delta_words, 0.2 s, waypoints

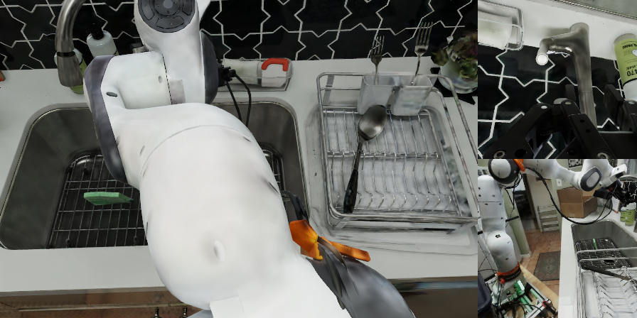R -158 540 605, -19 77 61, -96 -2 -28, 37. Camera 778, -1 85 53, 100 2 0

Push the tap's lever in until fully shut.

R right 26 down 24 away 18 tipaway 1 ccw 2 open 9
